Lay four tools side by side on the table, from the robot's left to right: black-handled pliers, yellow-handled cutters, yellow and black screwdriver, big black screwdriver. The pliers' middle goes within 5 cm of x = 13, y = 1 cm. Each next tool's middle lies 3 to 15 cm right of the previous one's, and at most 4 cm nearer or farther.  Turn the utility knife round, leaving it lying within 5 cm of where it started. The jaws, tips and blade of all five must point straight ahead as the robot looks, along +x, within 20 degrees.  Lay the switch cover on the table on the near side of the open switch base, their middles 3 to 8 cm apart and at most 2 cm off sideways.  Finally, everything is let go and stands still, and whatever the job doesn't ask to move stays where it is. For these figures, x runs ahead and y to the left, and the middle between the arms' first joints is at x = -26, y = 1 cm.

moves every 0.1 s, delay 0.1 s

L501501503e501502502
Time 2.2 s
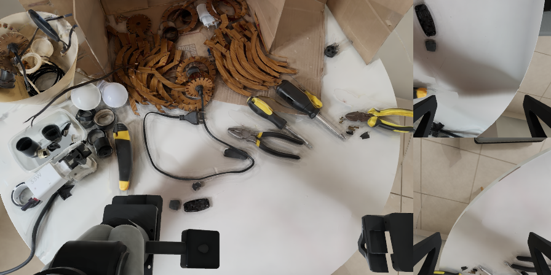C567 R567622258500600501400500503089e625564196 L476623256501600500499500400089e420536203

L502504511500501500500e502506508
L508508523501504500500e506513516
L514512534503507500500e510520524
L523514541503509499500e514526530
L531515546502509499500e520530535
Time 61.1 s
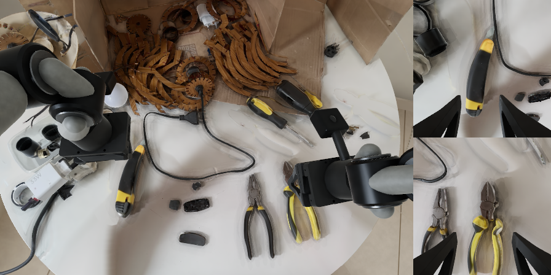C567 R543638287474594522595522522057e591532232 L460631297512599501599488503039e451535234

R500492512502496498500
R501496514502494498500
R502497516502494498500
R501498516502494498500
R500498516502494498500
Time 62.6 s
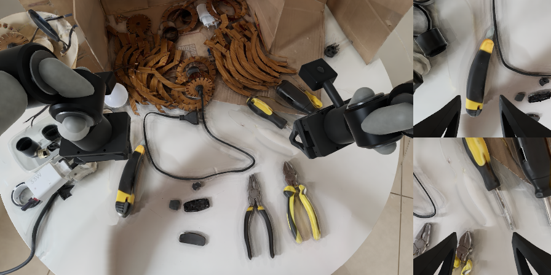C567 R544634308474593525588513545057e579533237 L460631297512599501599488503039e451535234

R500500511501495498500
R503501514502495498500
R502501513502495499500
R501501513502494499500
R500500515502494498500
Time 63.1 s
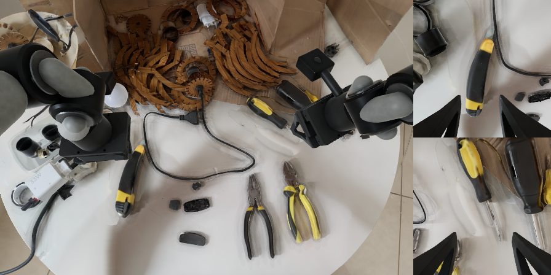C567 R545634314474593526584509553057e575534239 L460631297512599501599488503039e451535234

R499500509501497499500
R498500509501497499500
R501501510502495499500
R501500513502495499500
R501500513502495499500
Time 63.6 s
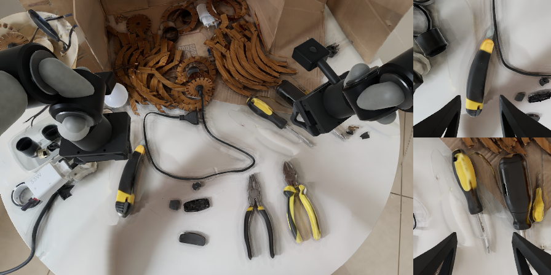C567 R546634320473593526580506559057e571536240 L460631297512599501599488503039e451535234

R500500513502496499500
R498500511502496500500
R498500509502496500500
R499500508501497499500
R500500507501497499500
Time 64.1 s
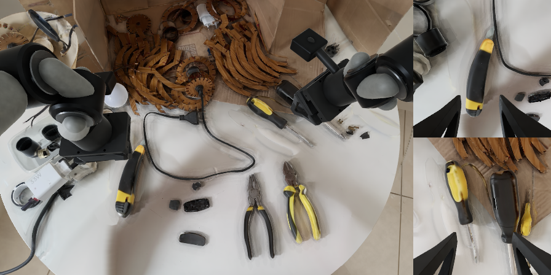C567 R546634325472592527577504564057e567539241 L460631297512599501599488503039e451535234

R499500507501497500500
R500501506501497500500
R500500506
R499500505501498499500
R499500505502497500500
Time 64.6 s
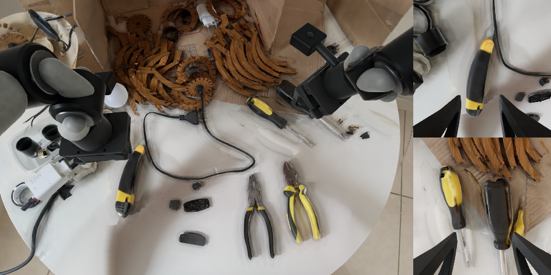C567 R546634328472592527575503567057e564541242 L460631297512599501599488503039e451535234

R499500505502497500500
R502501505
R502500506501498499500
R498500506
R498500505501498500500
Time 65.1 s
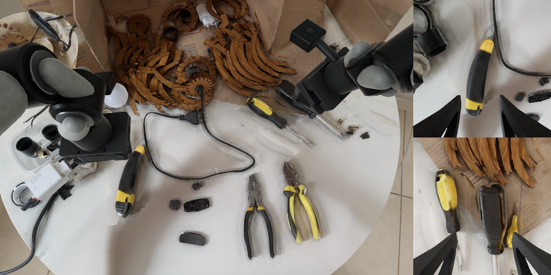C567 R547634331471592528572502569057e561543242 L460631297512599501599488503039e451535234

R498500505501498500500
R500500505501497500500
R500500505
R499501502
R498501501
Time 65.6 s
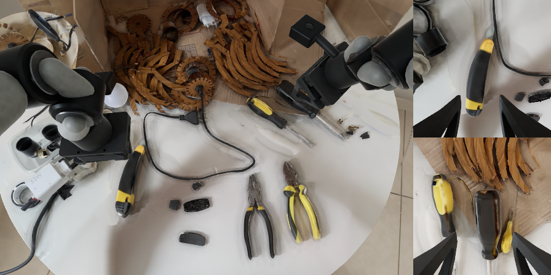C567 R547634333470591528570501571057e557545243 L460631297512599501599488503039e451535234

hold
hold
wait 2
R500501499e502499500
R499504496499499500500e505499501
R499506495498499500500e508499502
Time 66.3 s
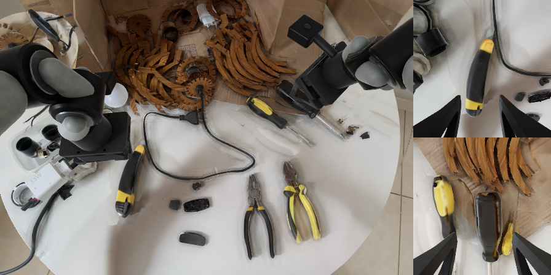C567 R545634333470591528570501572057e557546243 L460631297512599501599488503039e451535234

R503506496498499499500e511500503
R508505498498499499500e514500503
R509501501500499499500e515501502
R510496505501499499500e515500502
R510494507502500498500e513500501
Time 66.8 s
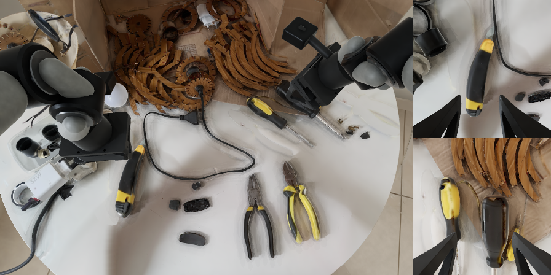C567 R544635333468591526567502575057e561546244 L460631297512599501599488503039e451535234

R509495506e509500501
R507499501e504500500
R505501500
R504500499
R502500499
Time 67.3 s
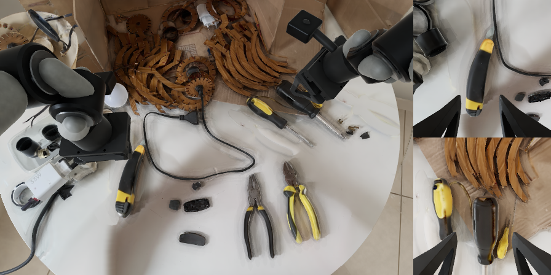C567 R546633335469591528566500575057e564546244 L460631297512599501599488503039e451535234

R503500500
R503500500
hold
hold
R502500500
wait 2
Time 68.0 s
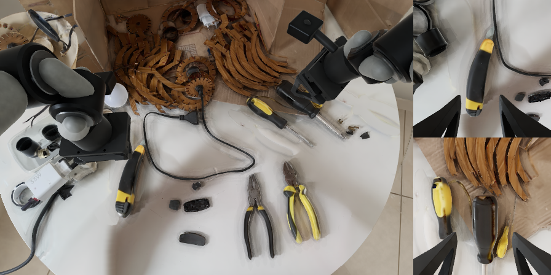C567 R546633335469591527567500575057e564546244 L460631297512599501599488503039e451535234

hold
R498505502
R496510505
R491514505
R482516502
R485518501
R492518501
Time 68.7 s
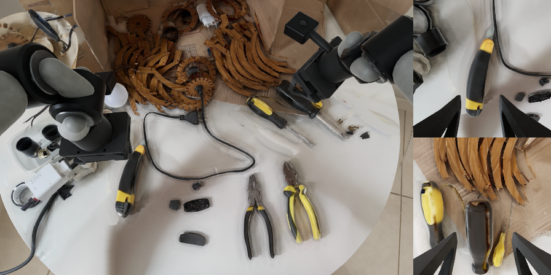C567 R545637338470591529567499574057e561550246 L460631297512599501599488503039e451535234

R496519500
R496515499
R494513498
R491512499
R492508500
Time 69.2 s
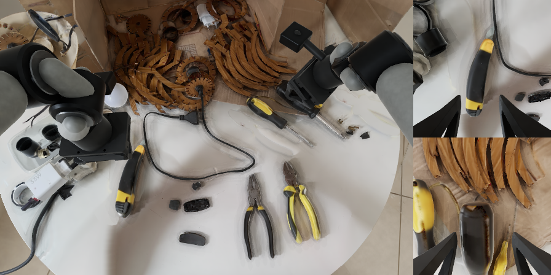C567 R546643339470591528568499574057e564560246 L460631297512599501599488503039e451535234

R494509498
R494509499
R494507500
R493507499
R493503499
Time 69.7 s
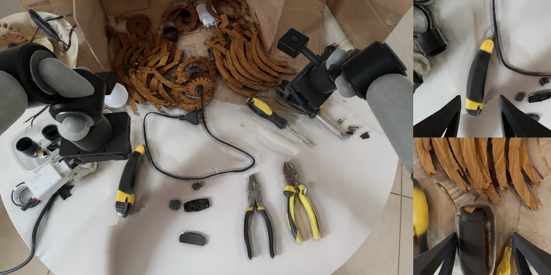C567 R546648339471591528568499574057e563565245 L460631297512599501599488503039e451535234

R494500500
R495499501500500501460
R496499501500500501460
R495499500501499501460
R495499500500499501464
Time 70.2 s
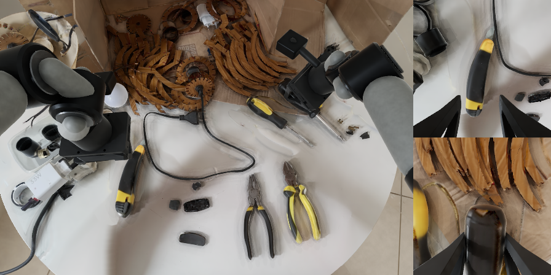C567 R545648339470591528568500574037e563566245 L460631297512599501599488503039e451535234

R500499501500500500464
R502500500500500500464
R498494500
R500488501
R506486503
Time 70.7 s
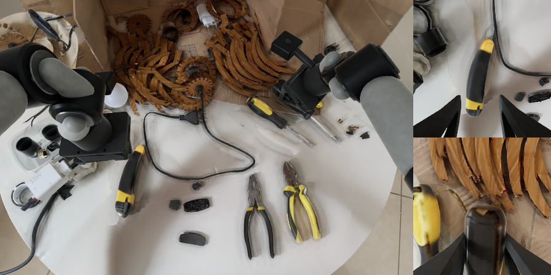C567 R542648338467591526567502575037e563565245 L460631297512599501599488503039e451535234

R508483505
R507483504
R506482503
R505483504
R506489504
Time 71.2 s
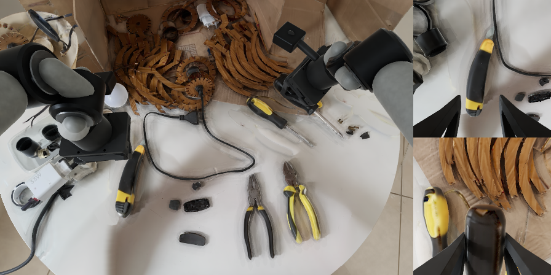C567 R542641338467591526566502575037e564558246 L460631297512599501599488503039e451535234

R506495504
R505499502
R504500501
hold
hold
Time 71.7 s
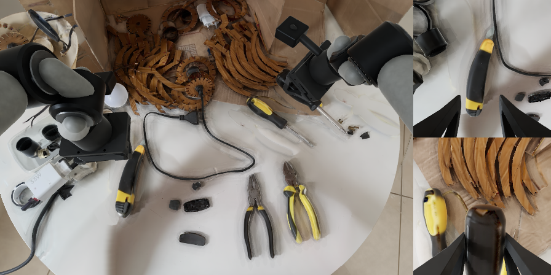C567 R543640338468591527567501575037e564556246 L460631297512599501599488503039e451535234

hold
R504500494500495499490
R505500489500488499490
R508497493501490500490
R511494494501491500490
R504493491501487501490
R501495489501486501490
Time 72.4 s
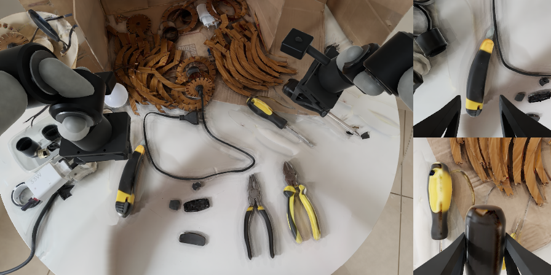C567 R545641333466592522554500584037e570554244 L460631297512599501599488503039e451535234

R506496489501487501490
R507496487500486501490
R505496488500486501490
R505496488500486500490
R505497487500485500490
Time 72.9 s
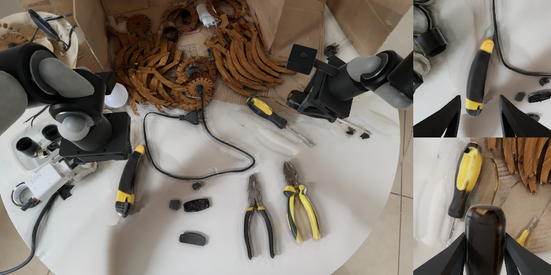C567 R548641327461591513533500594037e579553241 L460631297512599501599488503039e451535234

R505497488500486500490
R506497488500487500490
R505497487500485499490
R504497487500485499490
R505497487500486500490
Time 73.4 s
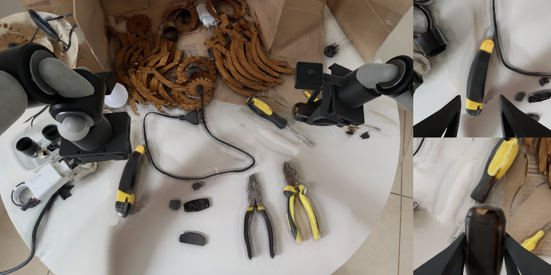C567 R550640321459591504510500600037e584552240 L460631297512599501599488503039e451535234

R505498486500485500490
R506499487500486500490
R506499486500486500490
R506499485500486500490
R507501485500486499490
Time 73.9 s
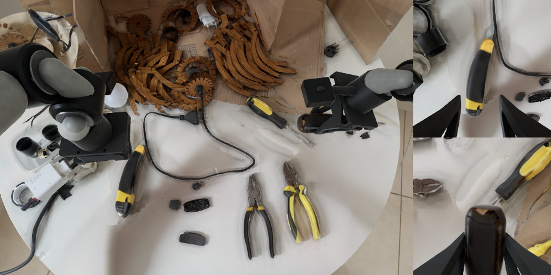C567 R552639316458591496488499599037e587552238 L460631297512599501599488503039e451535234

R506501485499486499490
R505501484499485499490
R506501485499486500490
R509502485499487499490
R510502484499487499490
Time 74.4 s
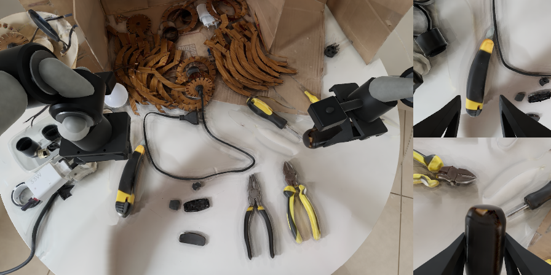C567 R554639308461591485461499592037e589552237 L460631297512599501599488503039e451535234

R508500486500487500490
R508500487500487500490
R509500487500486499490
R508501486499487499490
R507501486499487500490
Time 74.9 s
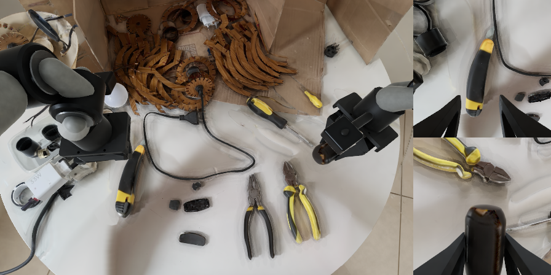C567 R557640301466591477441499581037e590552237 L460631297512599501599488503039e451535234

R507501486500486500490
R507501487500487499490
R506500486499487500490
R508500486499486500490
R507501487500487499490
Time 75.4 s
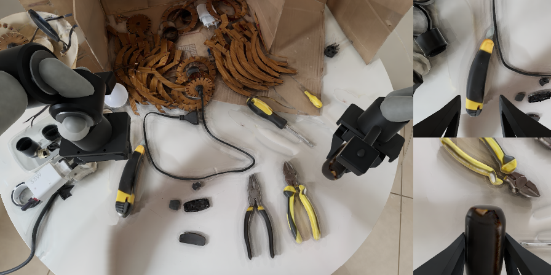C567 R560640295472591470425499567037e590553237 L460631297512599501599488503039e451535234

R506501486500487499490
R505500485500485500490
R505500486499485500490
R506501487499486499490
R506501487500486499490
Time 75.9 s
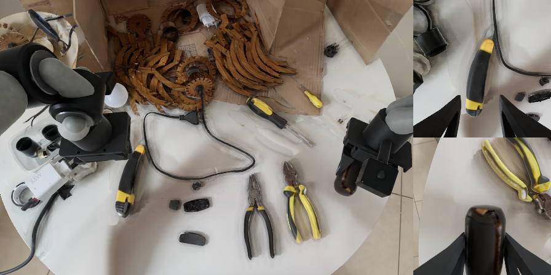C567 R564640288481591464411499545037e590554237 L460631297512599501599488503039e451535234

R503501487500486500490
R503500486500486500490
R504500485500485500490
R504500487500485500490
R507501486500486500490
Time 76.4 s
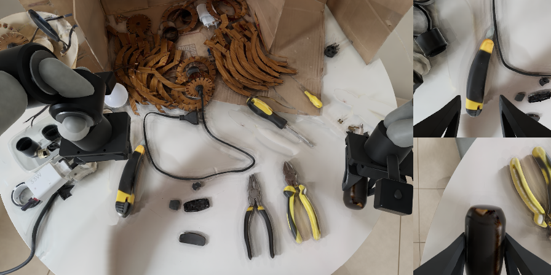C567 R565640282488592462403499526037e590554237 L460631297512599501599488503039e451535234

R507501485500486500490
R505500486500486500490e502498499
R505500487499487500490e501499499
R505499489500488500490
R502498493501489500490
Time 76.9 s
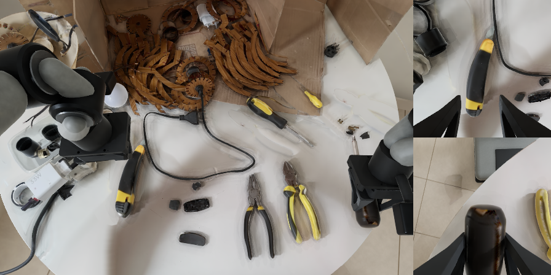C567 R569641275499591459400499501037e592554236 L460631297512599501599488503039e451535234

R503500495500493500490
R503504496500496500490
R501506497
R501507496500497500490
R501507497
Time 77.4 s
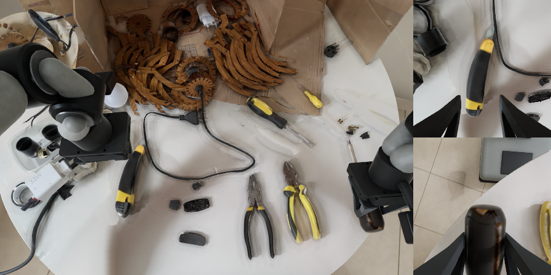C567 R570642273503592460400500492037e593555235 L460631297512599501599488503039e451535234

R500504499500497501490
R498504499
R498505500
R497506500
R497506499
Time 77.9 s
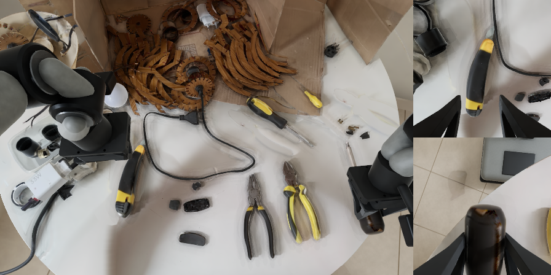C567 R571644272504592460401500490037e593557235 L460631297512599501599488503039e451535234

R498505499
R498505500
R497505500
R497505500
R498506500e495501503
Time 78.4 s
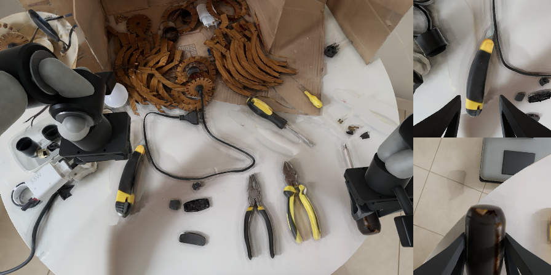C567 R571646272504592460401499490037e593560235 L460631297512599501599488503039e451535234

R498505500e494500503
R497504500
R497501501
R497501500
R497500500
